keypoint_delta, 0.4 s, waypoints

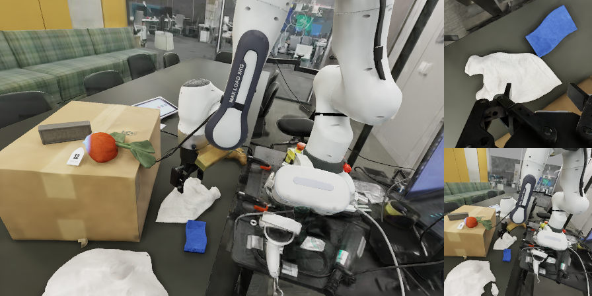R -32 498 559, 2 100 1, -61 2 -79, 84. Camera 651, 8 52 85, 99 -15 0

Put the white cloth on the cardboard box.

R530568592491502507500498489
